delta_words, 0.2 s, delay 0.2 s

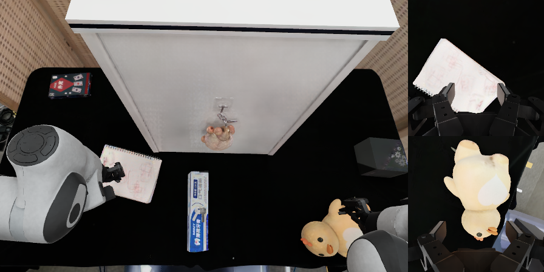R 374 640 1, 0 100 1, 31 1 -95, 85. L -268 661 121, -6 100 1, -91 -5 -41, 61. Camera 800, 1 93 37, 100 -1 0

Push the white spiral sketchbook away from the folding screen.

R right 0 tipaway 0 close 1 L left 2 down 22 away 68 tipnear 1 cw 16 tipright 4 open 24
